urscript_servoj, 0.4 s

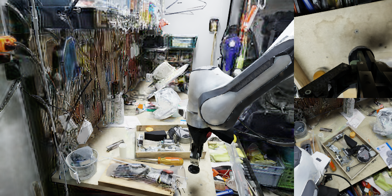R joints -11 -10 8 -149 1 140 -20, 426 -23 76, -2 -1 -100, -27 96 0, 8. Camera 217 524 527, 58 -74 -34, -79 -62 1
servoj([-0.1844, -0.1698, 0.1359, -2.6006, 0.0142, 2.4474, -0.3491])
rq_move(232)

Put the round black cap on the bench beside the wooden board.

servoj([-0.1655, -0.1329, 0.1741, -2.7312, 0.0330, 2.6280, -0.2246])
rq_move(255)
